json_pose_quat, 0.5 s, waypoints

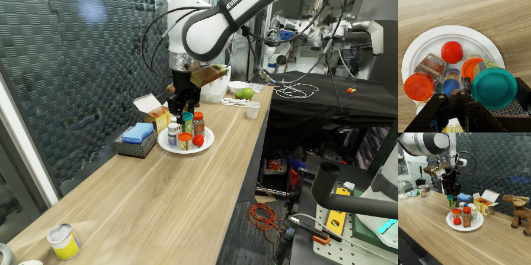R 605 61 140, 3 -1 -100, 10 100 -1, 51. Camera 246 588 470, 43 -74 -52, -86 -50 0
{"arm": {"position": [0.605, 0.061, 0.140], "rotation": [0.014, 0.048, 0.999, -0.006], "gripper": 0.051}}

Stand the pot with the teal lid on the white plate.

{"arm": {"position": [0.622, 0.046, 0.134], "rotation": [0.000, 0.060, 0.998, -0.002], "gripper": 0.011}}
